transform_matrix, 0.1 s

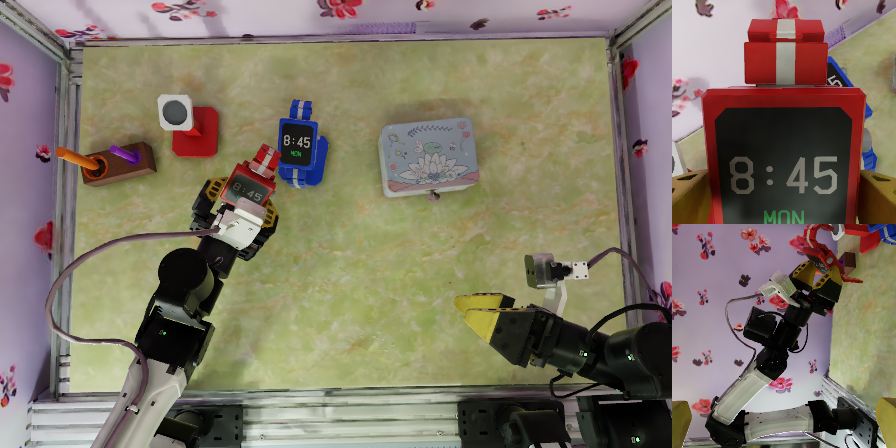R 246 -141 326, 36 92 -13, 6 -16 -98, 93. L 419 159 202, 88 -33 -35, -44 -83 -33, 66. Camera 307 20 862, 9 0 -100, -2 -100 0
right matrix: 0.930 0.063 0.363 0.246 -0.349 -0.165 0.922 -0.141 0.118 -0.984 -0.131 0.326; gripper: 0.093
left matrix: 0.185 -0.444 0.877 0.419 -0.445 -0.833 -0.328 0.159 0.876 -0.330 -0.352 0.202; gripper: 0.066

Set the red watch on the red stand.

right matrix: 0.930 0.061 0.364 0.246 -0.350 -0.165 0.922 -0.141 0.116 -0.984 -0.132 0.326
left matrix: 0.418 -0.351 0.838 0.438 -0.347 -0.914 -0.209 0.181 0.839 -0.203 -0.504 0.186; gripper: 0.052
